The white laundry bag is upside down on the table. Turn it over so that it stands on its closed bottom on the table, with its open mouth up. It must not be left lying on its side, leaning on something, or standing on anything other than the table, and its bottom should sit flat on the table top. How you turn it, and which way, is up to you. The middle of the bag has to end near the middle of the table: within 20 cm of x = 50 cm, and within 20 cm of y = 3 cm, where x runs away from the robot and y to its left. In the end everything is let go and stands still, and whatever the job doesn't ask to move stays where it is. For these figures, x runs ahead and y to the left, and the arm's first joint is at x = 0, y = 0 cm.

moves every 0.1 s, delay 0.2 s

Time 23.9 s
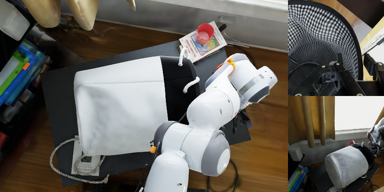C581 R550854269431541440514427433044e530750253

R486490496496504501460
R490491496496503501460
R493492496496503500460
R494493496496503500469
R494493496497503500479
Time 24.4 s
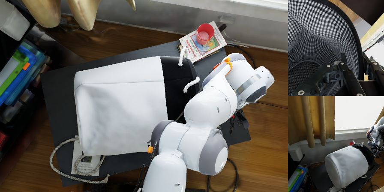C581 R547853269431540440515427434026e528748254

R494494497497503500489
R495495497497502500492
R495496498497502500492
R497497499498501500492
R498498499
